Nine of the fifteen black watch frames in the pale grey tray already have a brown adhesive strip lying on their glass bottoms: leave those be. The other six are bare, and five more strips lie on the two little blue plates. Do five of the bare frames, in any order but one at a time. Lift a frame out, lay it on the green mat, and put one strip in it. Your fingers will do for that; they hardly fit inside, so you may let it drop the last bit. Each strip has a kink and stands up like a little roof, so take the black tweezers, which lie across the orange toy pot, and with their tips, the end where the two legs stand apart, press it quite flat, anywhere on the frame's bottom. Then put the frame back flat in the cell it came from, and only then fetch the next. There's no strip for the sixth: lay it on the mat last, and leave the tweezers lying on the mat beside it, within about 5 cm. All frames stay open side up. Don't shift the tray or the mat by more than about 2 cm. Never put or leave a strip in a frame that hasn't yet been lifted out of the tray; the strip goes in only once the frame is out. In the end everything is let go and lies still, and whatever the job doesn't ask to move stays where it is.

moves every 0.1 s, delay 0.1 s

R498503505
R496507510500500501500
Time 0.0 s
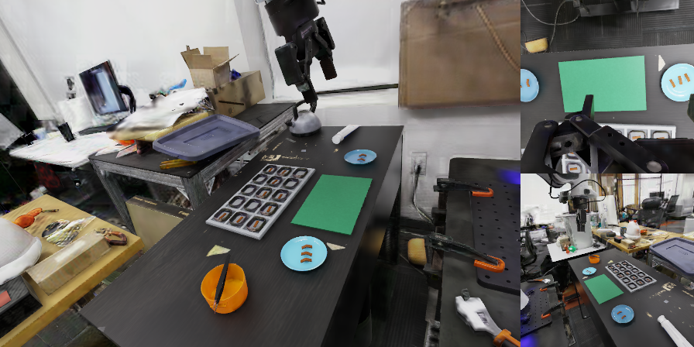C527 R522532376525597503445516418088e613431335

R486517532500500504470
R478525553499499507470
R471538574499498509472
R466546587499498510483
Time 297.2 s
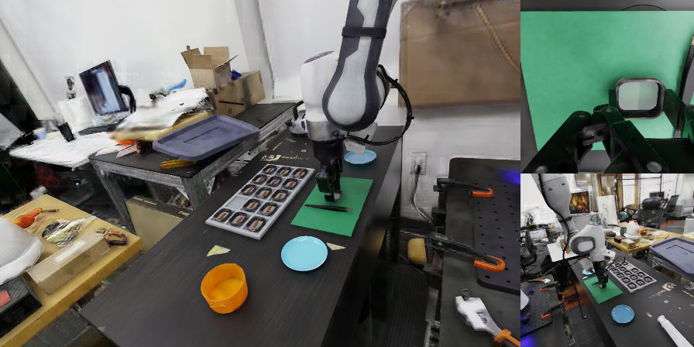C527 R525607403500600500450500413048e578448369

hold
R500501500500499500514
R500501500500499500510
R500501500500499500510
R500500500
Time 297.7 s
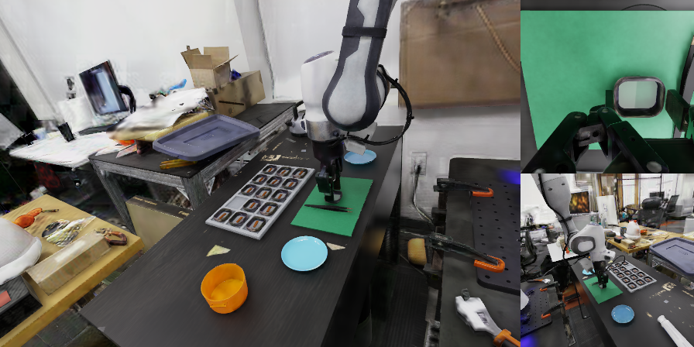C527 R525607403500600500451500413058e578448369

R502500499
R503499498
R503494498
R502489499
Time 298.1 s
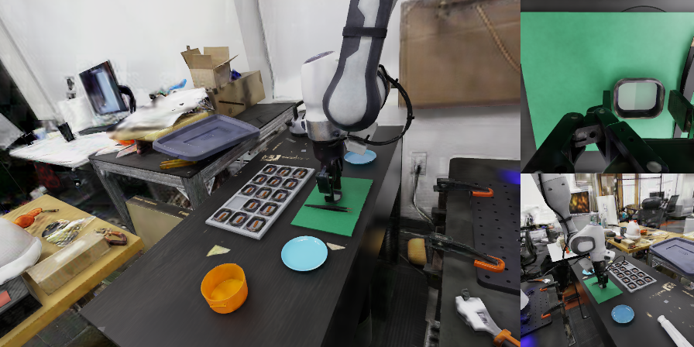C527 R525607403500600500451500413058e579447369

R502477499
R502466499
R502455498
R502447497
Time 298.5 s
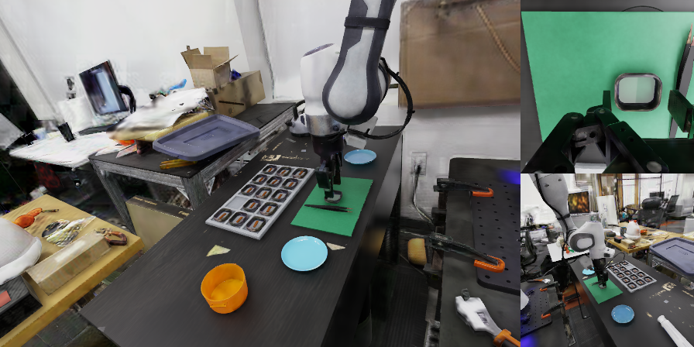C527 R525600403500600501451501413058e583444365

R503446497
R504449496
R504460496
R504471495
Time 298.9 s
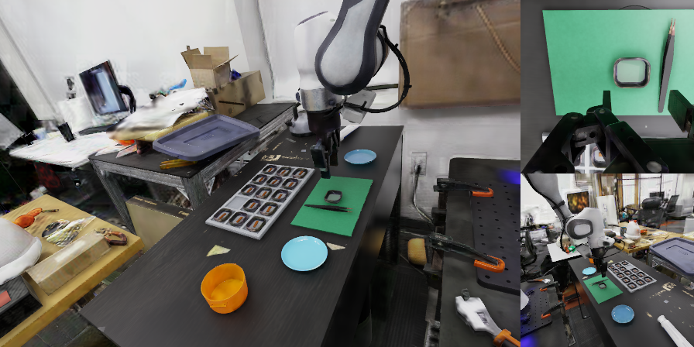C527 R525587404501600502450502413058e590438358

R504484495
R503493496
R502498497
R501500497
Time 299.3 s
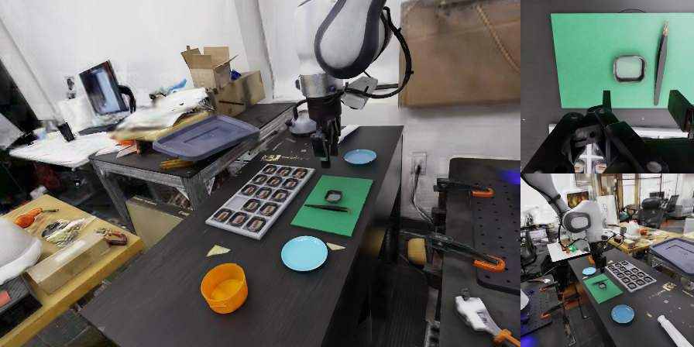C527 R526582403501600502450502413058e595436354

R500500498
R499499498
hold
hold
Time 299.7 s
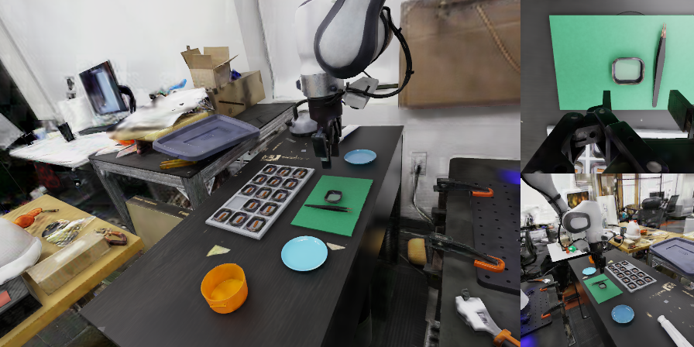C527 R526582403500600500451500413058e595436354

hold
hold
hold
hold
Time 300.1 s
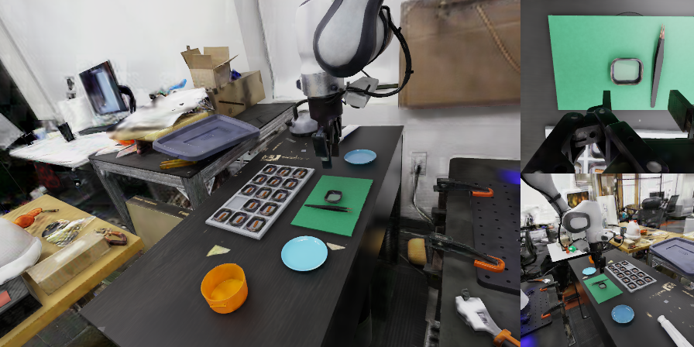C527 R526582403500600500451500413058e595436354

hold
hold
hold
hold
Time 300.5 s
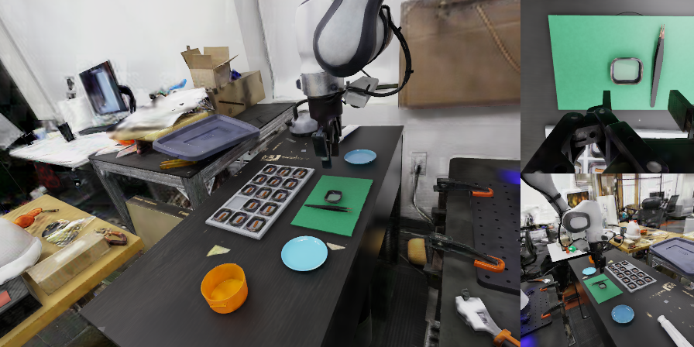C527 R526581403500600500451500413058e595436354

hold
hold
hold
hold
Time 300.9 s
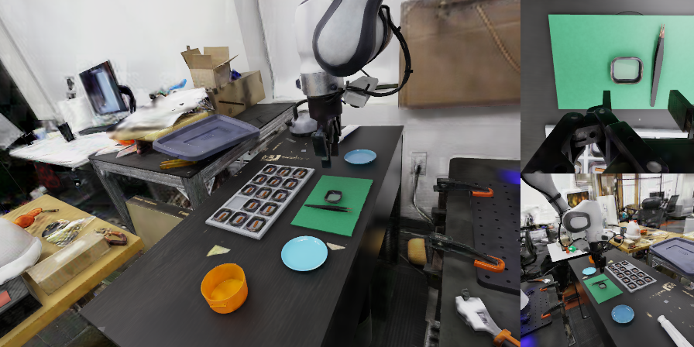C527 R526581403500600500451500413058e595436354

hold
hold
hold
hold
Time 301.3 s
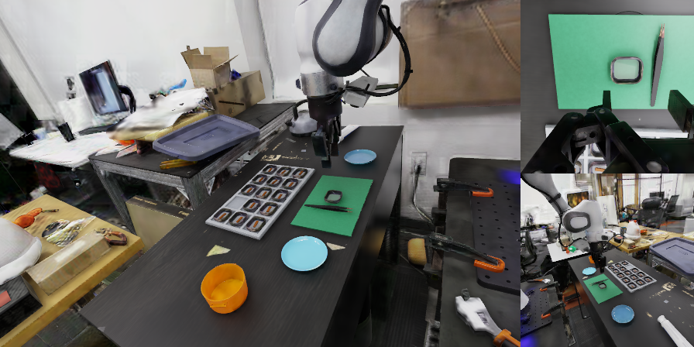C527 R526581403500600500451500413058e595436354

done
